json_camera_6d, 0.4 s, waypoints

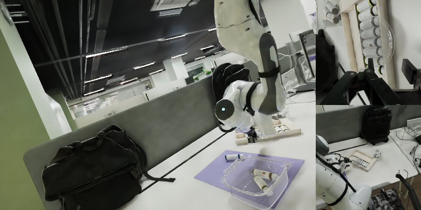R 467 128 744, 71 33 62, -7 91 -40, 50. Camera 411, -37 -93 -6
{"arm": {"position": [0.467, 0.128, 0.744], "rotation": [0.703, -0.242, -0.669, -0.068, 0.913, -0.402], "gripper": 0.050}}

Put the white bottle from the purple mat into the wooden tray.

{"arm": {"position": [0.374, 0.148, 0.735], "rotation": [0.734, -0.273, -0.622, -0.397, 0.571, -0.718], "gripper": 0.050}}
